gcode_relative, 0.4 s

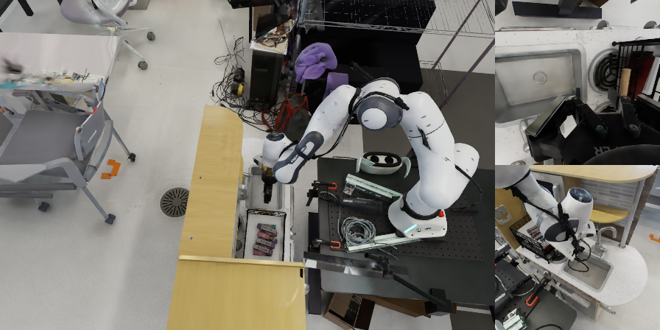R 565 -61 100, 1 31 -95, 0 95 31, 54. Camera 572 594 1469, 6 -51 -86, -99 -12 0

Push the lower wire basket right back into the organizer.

G91 G1 X-4.7 Y-12.9 Z29.5 A0.2 B-0.1 C0.1 S53.7
